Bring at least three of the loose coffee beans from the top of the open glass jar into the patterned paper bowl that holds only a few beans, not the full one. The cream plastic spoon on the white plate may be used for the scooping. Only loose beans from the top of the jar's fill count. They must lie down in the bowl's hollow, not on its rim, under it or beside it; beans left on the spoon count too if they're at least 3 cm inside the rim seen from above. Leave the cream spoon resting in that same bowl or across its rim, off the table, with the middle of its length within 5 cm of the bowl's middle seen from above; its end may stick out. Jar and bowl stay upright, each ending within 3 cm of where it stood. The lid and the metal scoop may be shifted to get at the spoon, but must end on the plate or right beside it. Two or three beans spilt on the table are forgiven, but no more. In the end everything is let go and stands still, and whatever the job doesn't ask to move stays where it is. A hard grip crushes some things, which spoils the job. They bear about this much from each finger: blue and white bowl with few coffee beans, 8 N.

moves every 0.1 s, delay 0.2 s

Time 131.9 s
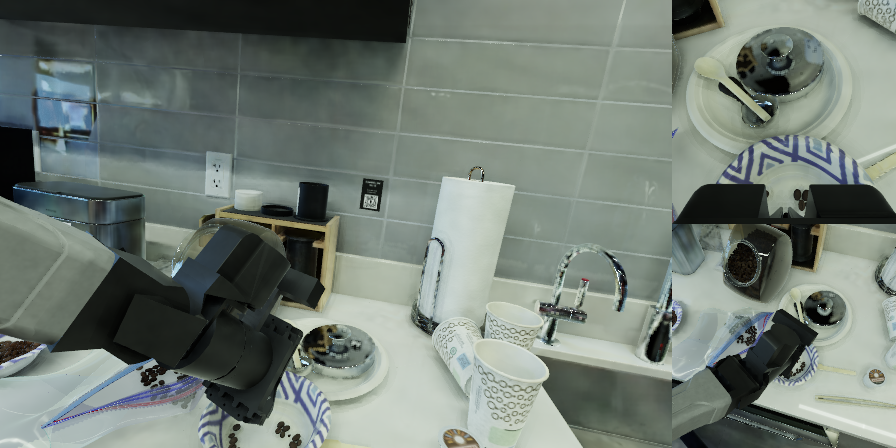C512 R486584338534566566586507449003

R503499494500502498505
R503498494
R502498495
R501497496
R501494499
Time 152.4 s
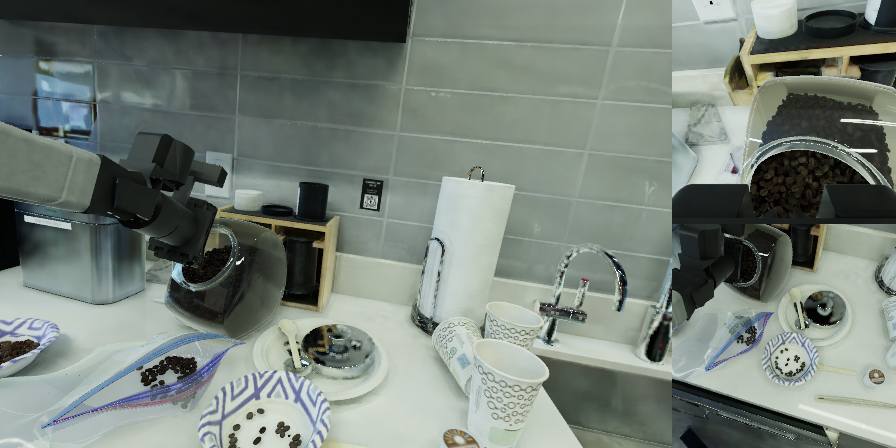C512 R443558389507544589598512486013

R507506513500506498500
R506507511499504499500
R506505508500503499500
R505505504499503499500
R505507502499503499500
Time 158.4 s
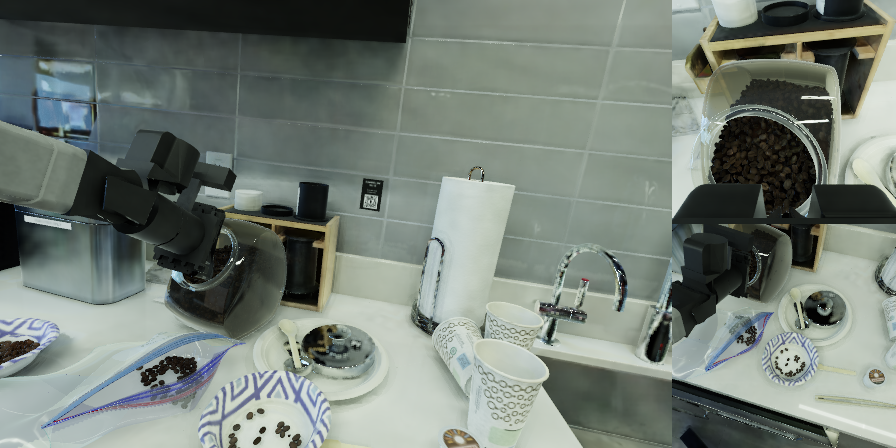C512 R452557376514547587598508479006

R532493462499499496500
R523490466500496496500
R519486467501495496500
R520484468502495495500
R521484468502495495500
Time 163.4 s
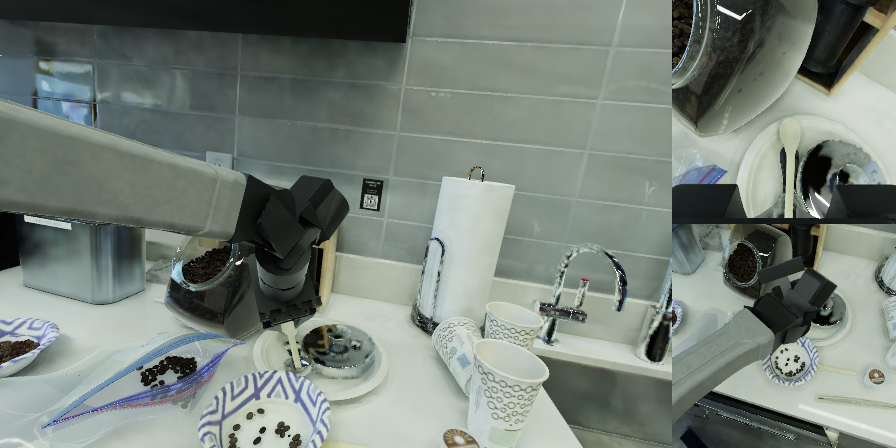C512 R487570365491563577593477530019

R502506511
R502506511
R502506511
R500507507
R500505504
R501502502
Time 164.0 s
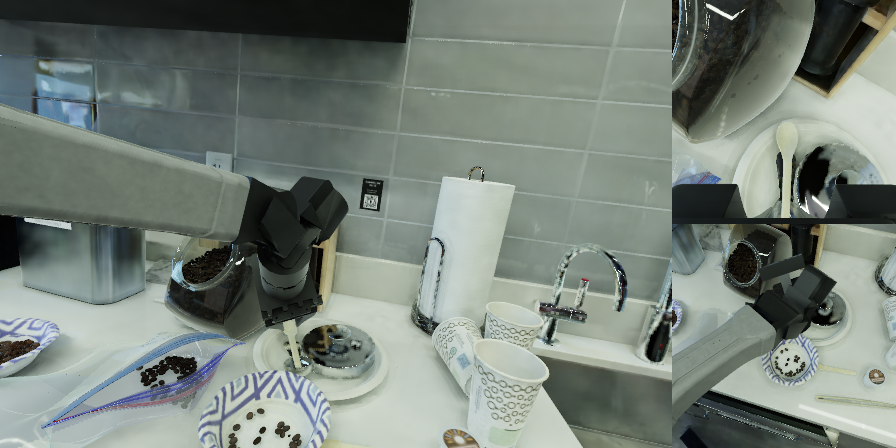C512 R487571367492564577593477529019

R502499501
hold
hold
hold
hold
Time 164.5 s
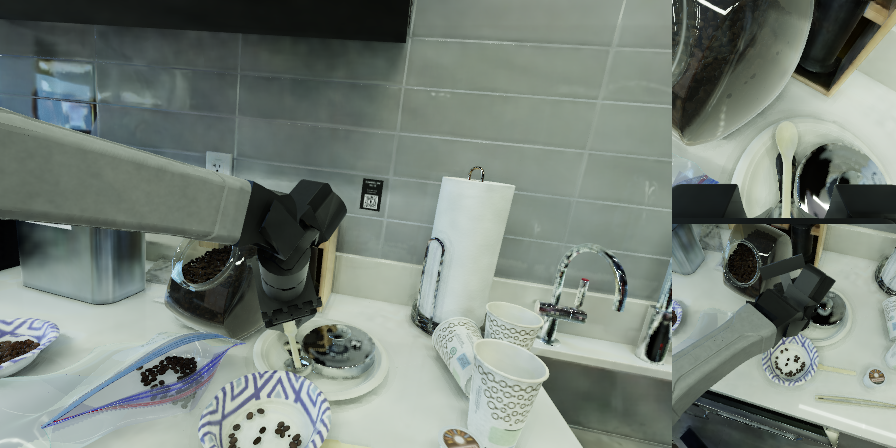C512 R488571367493564576593477528019

R500506506
R499511513
R498516518
R496518520
R497517519
R499513516
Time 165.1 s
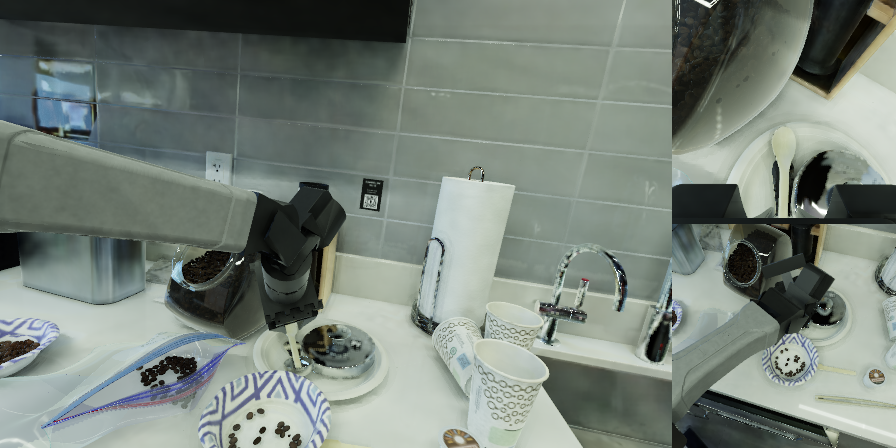C512 R488576373492564576593477529019

R499509512
R500507509
R500506508
R500505506
R500506505
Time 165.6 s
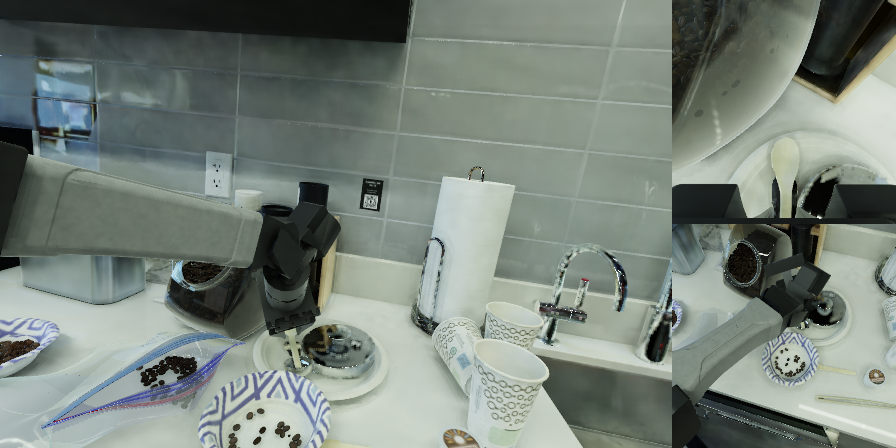C512 R488580378492564576593477529019

R500507504
R500505503
R500506503
R500507504
R500506504
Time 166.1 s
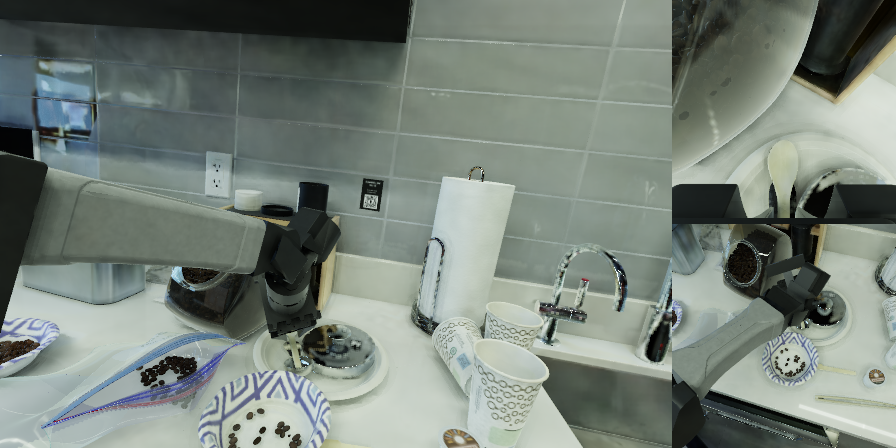C512 R488582379493564576593477529019

R499504502
R499502501
hold
hold
hold
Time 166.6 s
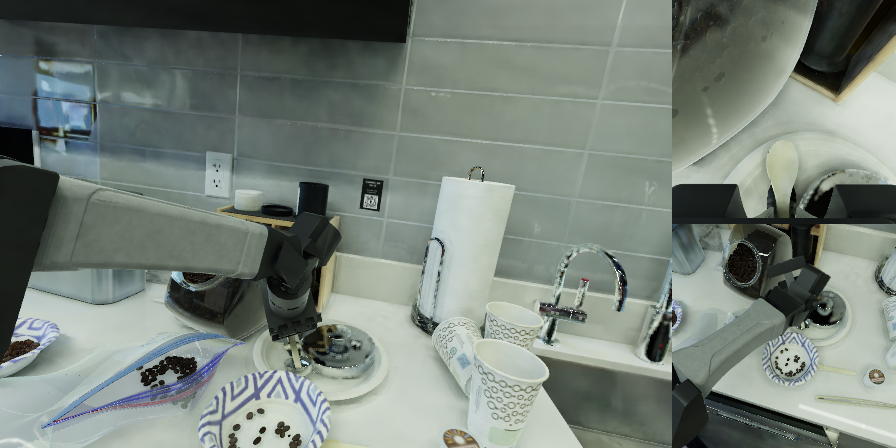C512 R488584380493564576593477529019

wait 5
R500501500500501500480
R500500500500500500480
R499501500499500500494
R498502499
R498502499
R498502499
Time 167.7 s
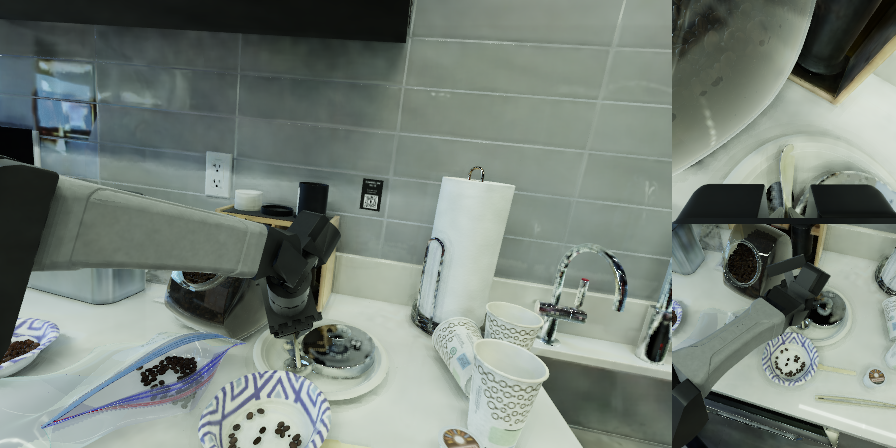C512 R489583380493564577593476528003

R498502499
R498502499
R498502499
R499501500
R499502500
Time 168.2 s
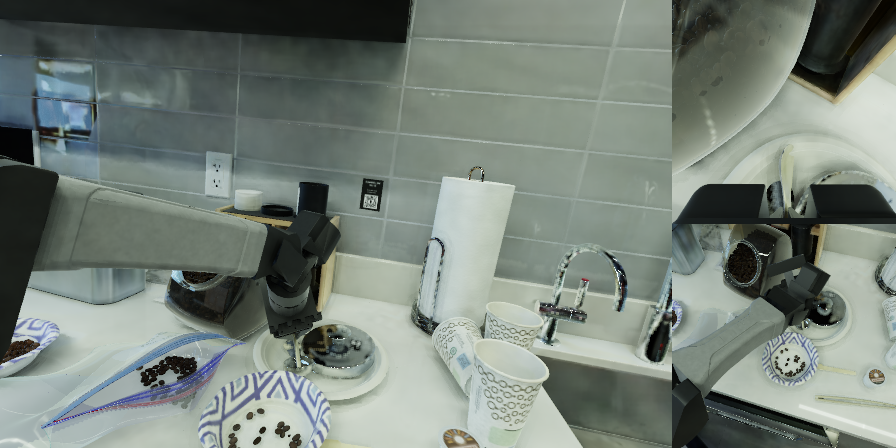C512 R489583380493564576593476528003

R499501500
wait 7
R501494502502500499497
R502487504504500498497
R502477504506500497497
R501467503507500496497
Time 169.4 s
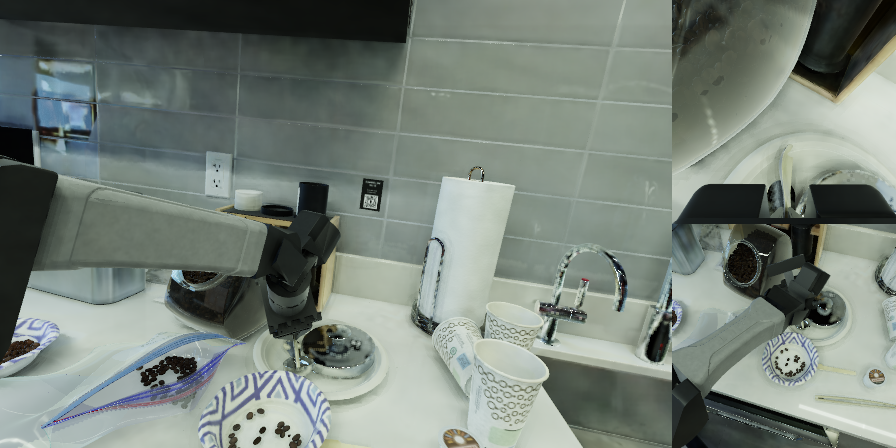C512 R488583380493565576593477528003

R500458499508500496497
R498448496509500495497
R495438492509500494497
R493433487509500494498
R496442473506500495498
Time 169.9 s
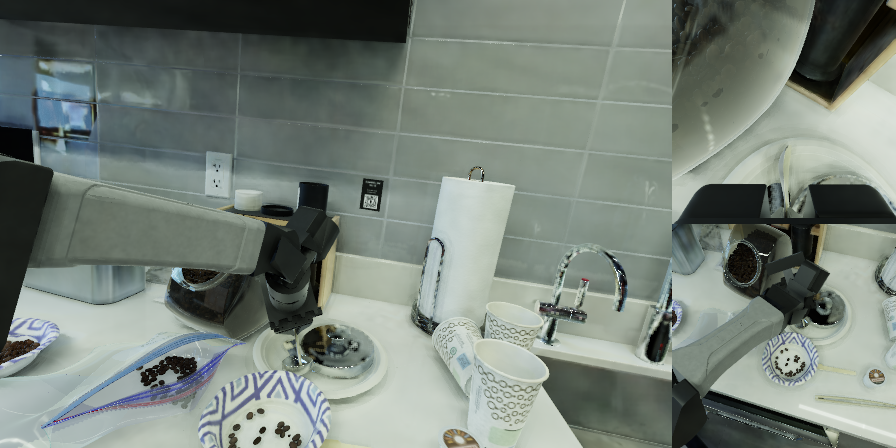C512 R488579381494562579592473528003

R499456459500501497498
R502470456497501498498
R507475453497501497498
R511477449496502496498
R509475451497501496498
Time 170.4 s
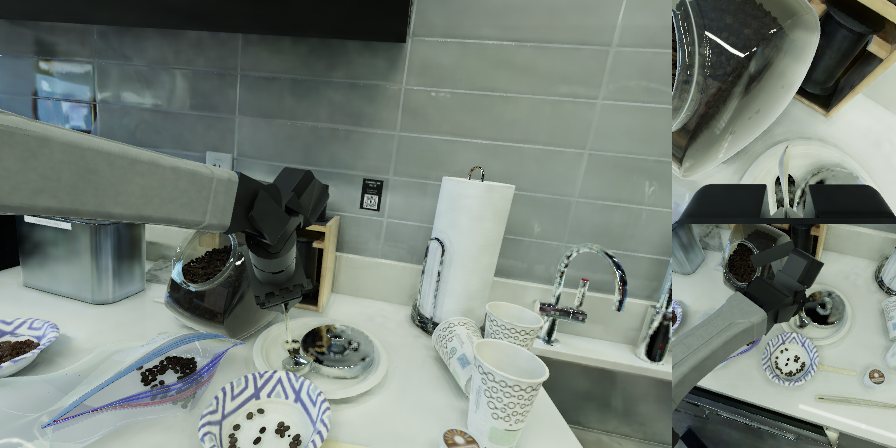C512 R484568372494564577592473529003

R509474452497501495498
R507477451496501495498
R507480457497501495498
R508482456497501495498
R508485452495501495498
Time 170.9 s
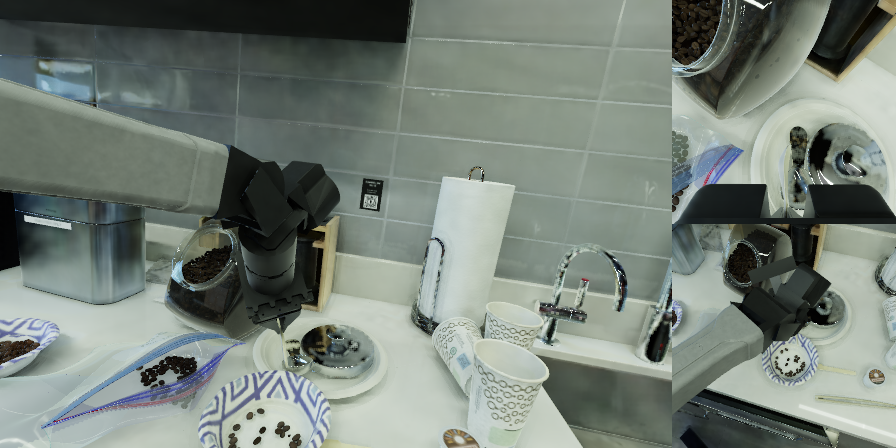C512 R485567356494571570592477532002

R507485456495501495498
R509485456495501493498
R509487452494501493498
R508488459496502494498
R509495469497502494498
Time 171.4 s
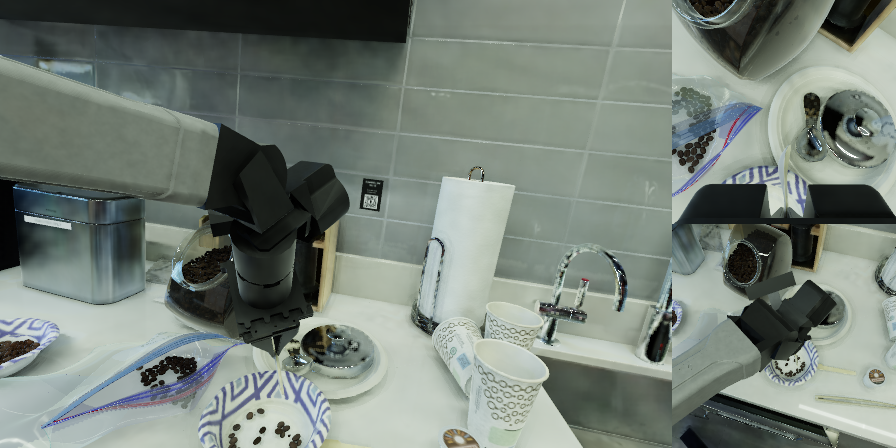C512 R485568343493578563591480535002

R507503476497502494498
R504512481497502495498
R505512484498502495498
R505506486499502495498
R505503488499502495498
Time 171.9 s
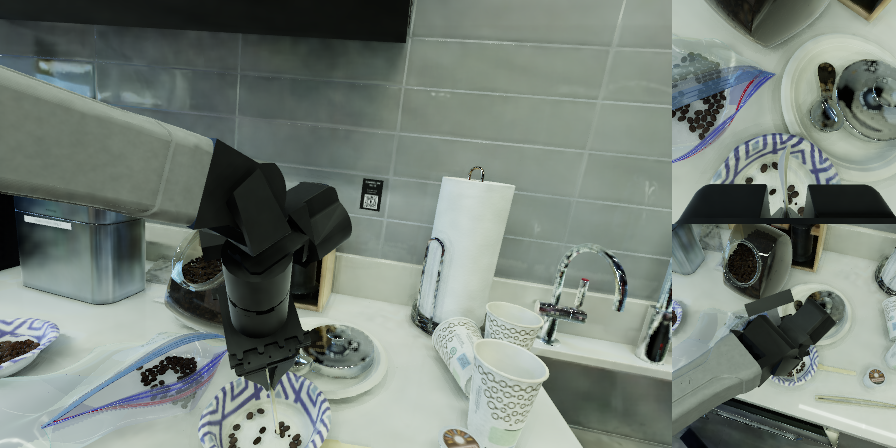C512 R486575335494582557591482537002

R505501489500502495498
R505501489500502496498
R504500489500502497498
R504499490500502497498
R505501490500502497498
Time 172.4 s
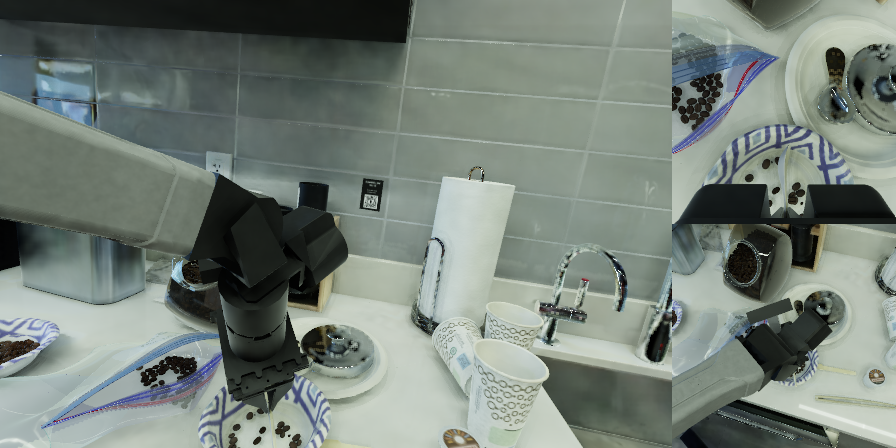C512 R486580334495583555591481537002

R504503490500502497498
R503503490500502497498
R503501490
R502498490
R502497490
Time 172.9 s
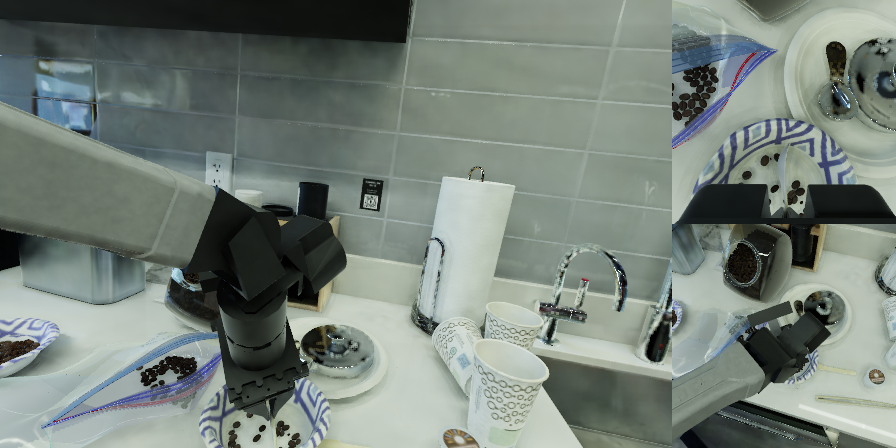C512 R487582334497583555591480536002

R502497490
R502497490
R502497490
R501497491
R501497493
R502497494
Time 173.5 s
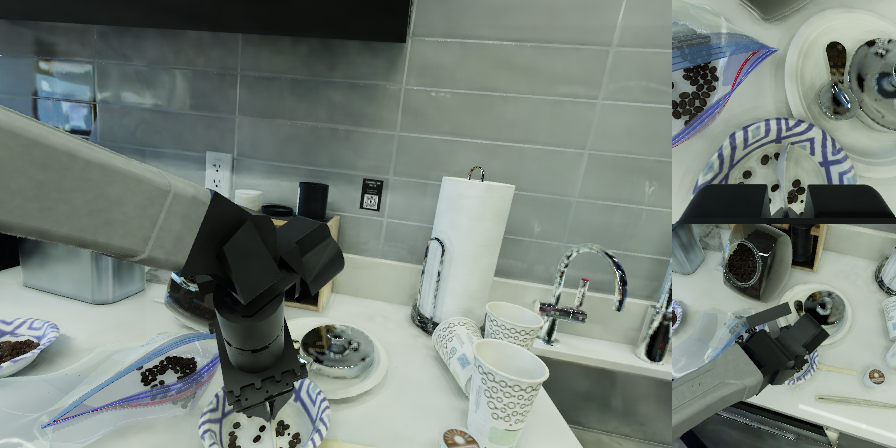C512 R487582333497583556590478537002

R502497496
R502497496
R502497498
R502497499
R501497501
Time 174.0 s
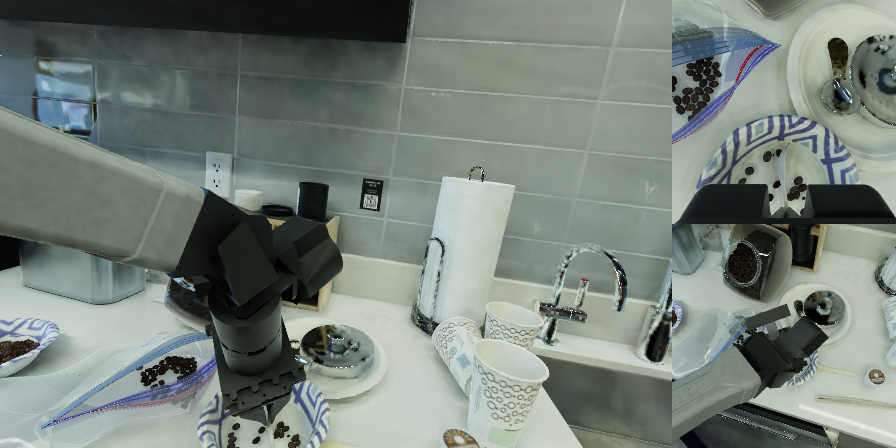C512 R487582332498583555591478536002

R501497501
R501497501
R501497501
R501498501
R501497502
R501497502
R500497502
R500498502
R500498502
R500498502
R500498502
R500498502500500500524
R500498502500500500524
R501498502500500500519
R501498502
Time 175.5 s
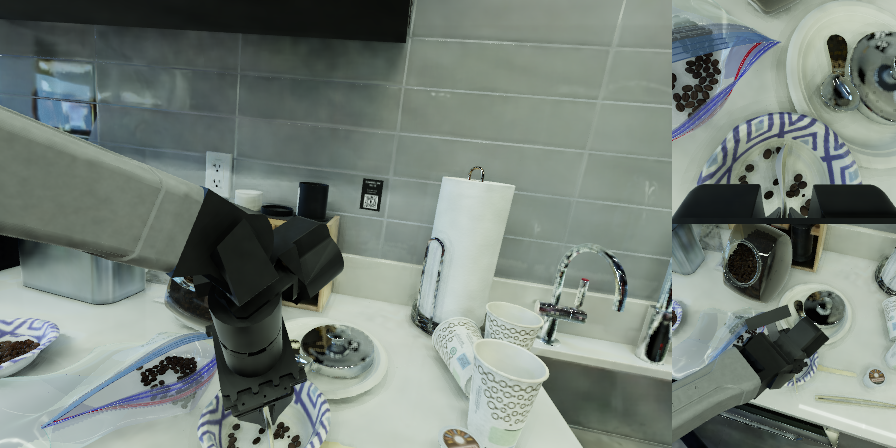C512 R487582331498584555591478536017

R501498502
R501498502
R501499502
hold
R502496502502500499500
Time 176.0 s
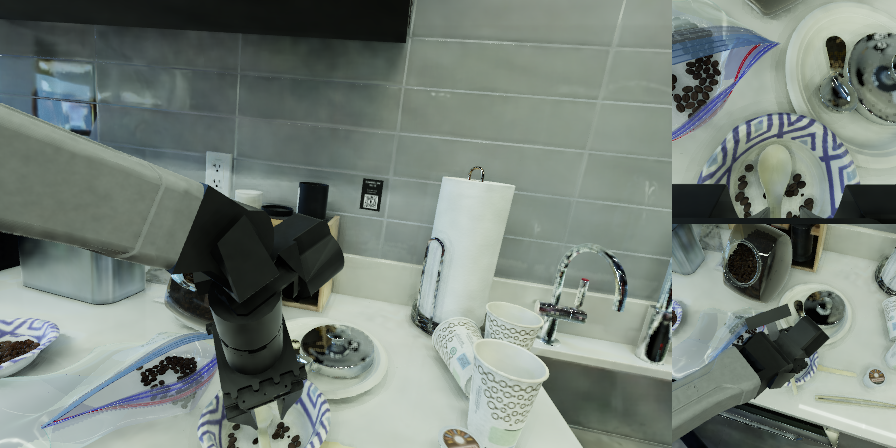C512 R487581332498583555591478536026

R503490504504500497500
R503482504505500495500
R503474504507500494500
R501469501507500493500
R499468499507500493500
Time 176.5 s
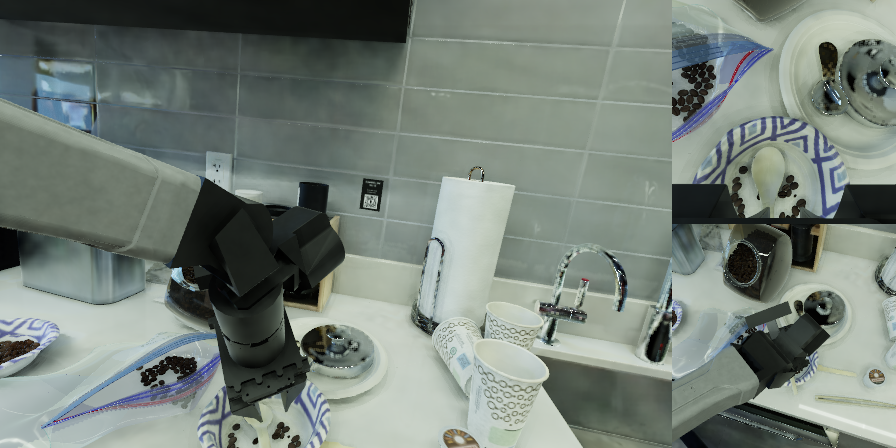C512 R488578333501582557590475535026

R495471495506500494500
R492475492506500495500
R489482489504500497500
R486491486502500499500
R488503488
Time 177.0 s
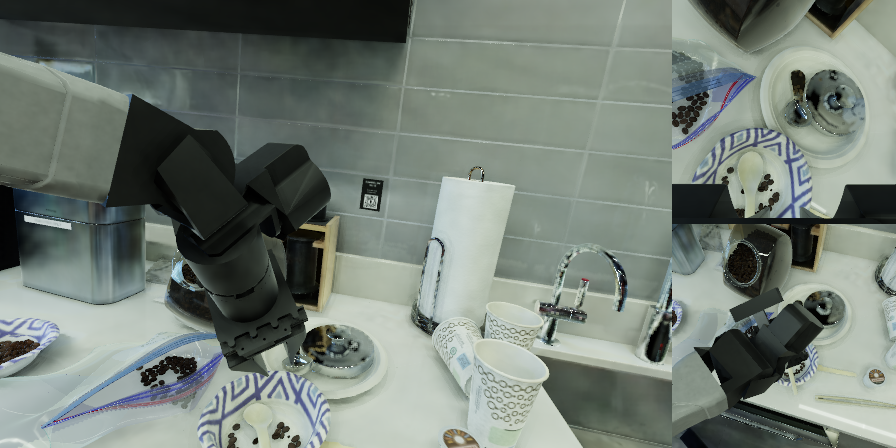C512 R489563333509574566587461531026

R491512491498500503500
R493516494497500503500
R493517495497499504500
R494517495497500503500
R494516495497500503500
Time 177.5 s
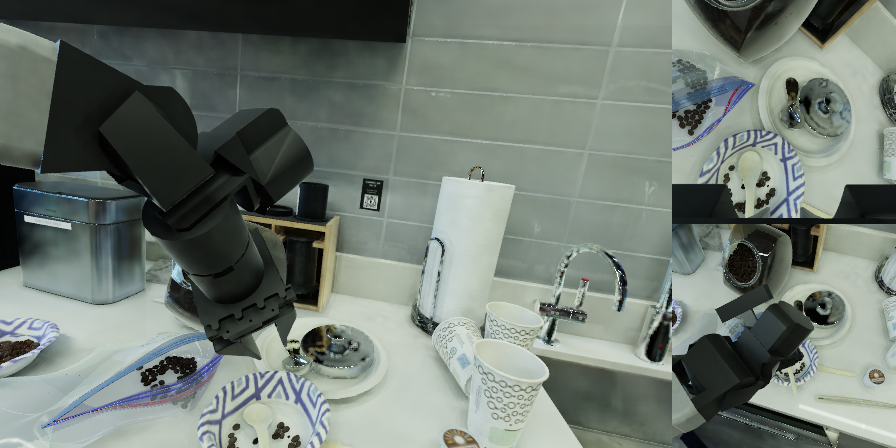C512 R487558331511572568586458530026

R495513496498500503500
R498505498
R499502500
hold
hold
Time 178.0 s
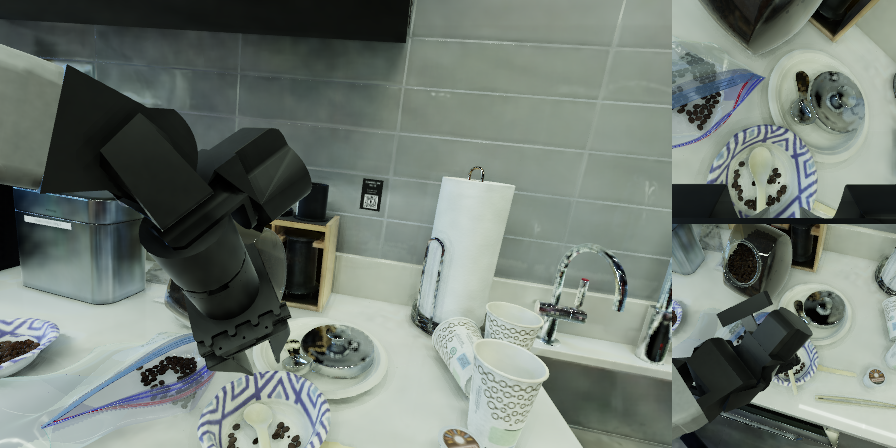C512 R485562329509574566587461531026

hold
hold
hold
hold
hold
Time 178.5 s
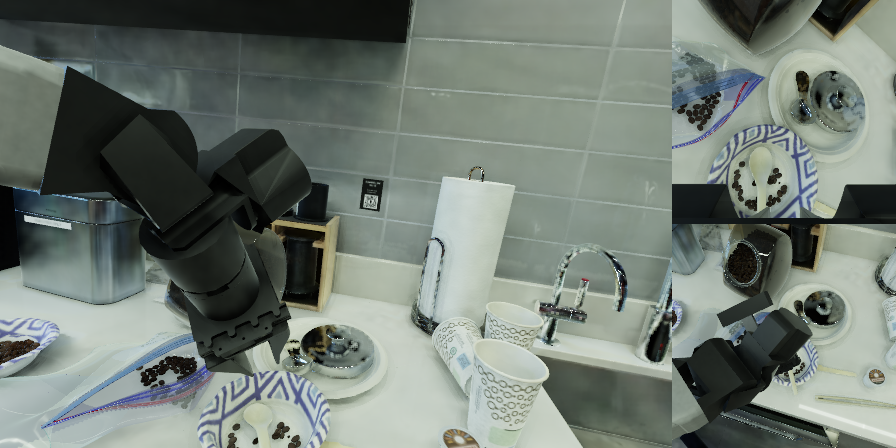C512 R485562329509574566587461531026

hold
hold
hold
hold
hold
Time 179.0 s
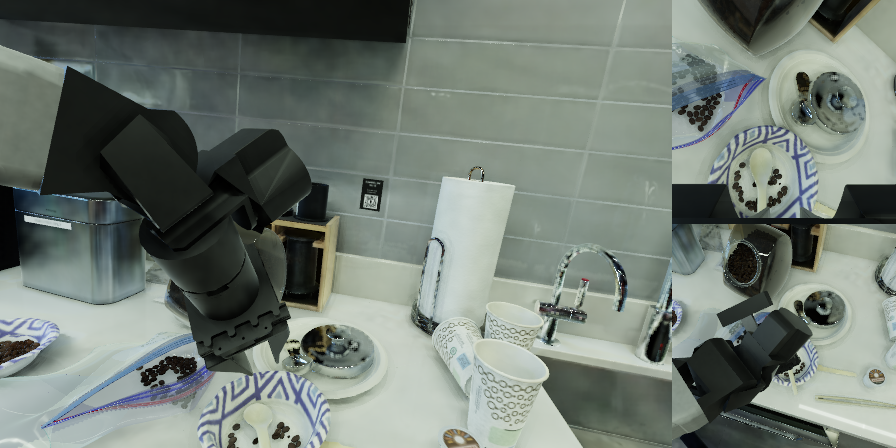C512 R485562329509574567587461531026

done
